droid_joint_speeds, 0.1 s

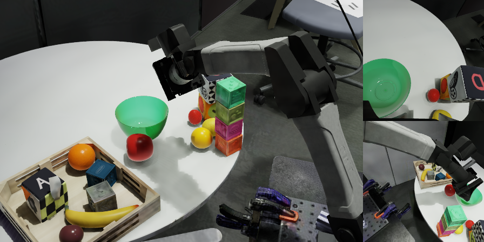R joints -31 127 103 -18 23 2, 455 -345 172, 39 -68 -62, -74 -63 23, 51. Camera 165 562 822, 24 -75 -62, -95 -30 0

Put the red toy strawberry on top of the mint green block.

[0.08, 0.23, -0.02, 0.19, 0.35, 0.08, 0.31]
